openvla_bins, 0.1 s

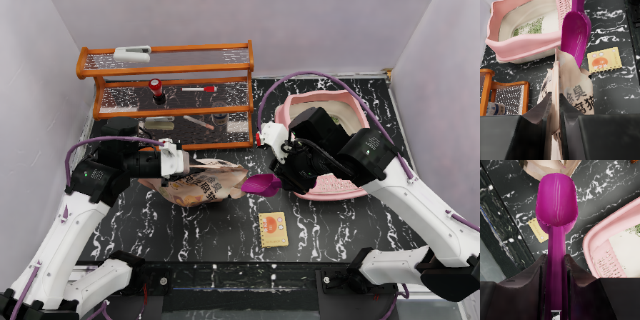R 107 47 739, -50 19 84, 42 -80 43, 20. L -91 18 740, 94 2 34, 5 98 -18, 6. Camera 934, -1 -51 -86

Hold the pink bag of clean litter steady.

126 128 129 128 129 128 0 128 128 128 128 128 128 0
